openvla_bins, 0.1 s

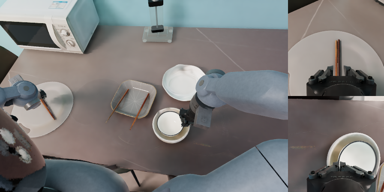R 162 123 831, -14 47 87, -96 -29 0, 3. L -525 20 1017, -28 10 96, 75 -59 28, 27. Camera 858, -11 -54 -84

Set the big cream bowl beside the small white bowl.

128 129 130 128 128 128 0 128 128 128 128 128 128 69
